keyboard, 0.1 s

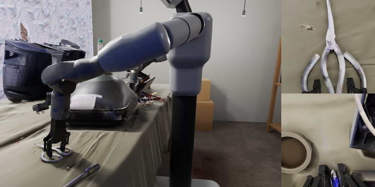R -80 353 1390, -14 99 4, 27 0 96, 20. L -304 343 618, -21 97 9, 52 3 85, 43. Camera 359, 0 21 98, 100 0 0

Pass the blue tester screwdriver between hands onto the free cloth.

R> d1 x1
